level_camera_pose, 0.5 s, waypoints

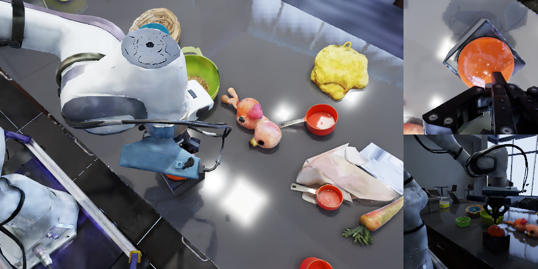R -71 577 238, -2 100 -1, -98 -2 20, 0. Camera 723, -1 89 45, 100 1 0
R482644310498600499402498520000

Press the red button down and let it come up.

R485648309500600500401500517000
